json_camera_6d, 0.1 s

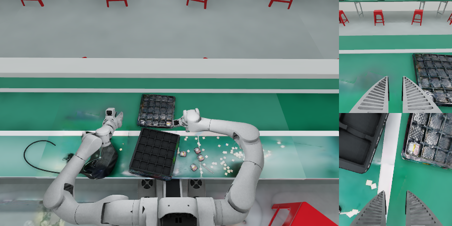R 118 97 1430, 1 25 97, -15 -96 25, 46. L -336 5 1355, 0 -34 94, 100 2 1, 30. Camera 1341, 1 -54 -84
{"right": {"position": [0.118, 0.097, 1.430], "rotation": [-0.988, 0.150, -0.029, -0.153, -0.957, 0.246], "gripper": 0.046}, "left": {"position": [-0.336, 0.005, 1.355], "rotation": [0.017, -0.939, -0.343, 1.000, 0.016, 0.006], "gripper": 0.030}}

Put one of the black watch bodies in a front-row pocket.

{"right": {"position": [0.133, 0.123, 1.421], "rotation": [-1.000, -0.025, 0.017, 0.029, -0.953, 0.301], "gripper": 0.047}, "left": {"position": [-0.353, 0.037, 1.346], "rotation": [0.018, -0.941, -0.338, 1.000, 0.018, 0.004], "gripper": 0.031}}
